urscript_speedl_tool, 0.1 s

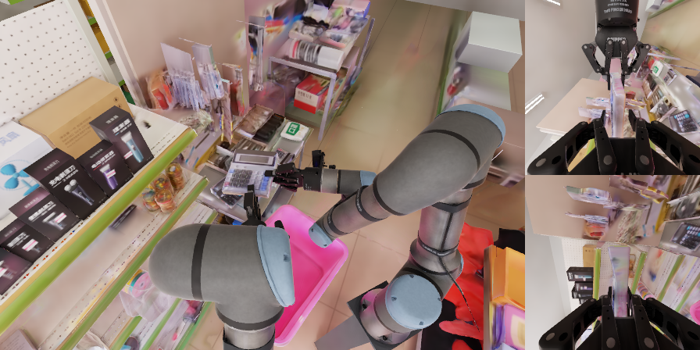R 21 687 527, -96 17 23, 19 98 5, 30. L -32 699 472, -4 -2 100, 18 98 3, 49. Camera 1186, 0 79 61, 100 0 0

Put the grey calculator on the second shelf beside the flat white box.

speedl(in_tool([0.000, 0.000, 0.000, 0.00, 0.00, 0.00]), a=5) # right
rq_move(254) # right
speedl(in_tool([-0.003, 0.003, 0.001, 0.00, 0.00, 0.00]), a=5) # left
rq_move(152) # left
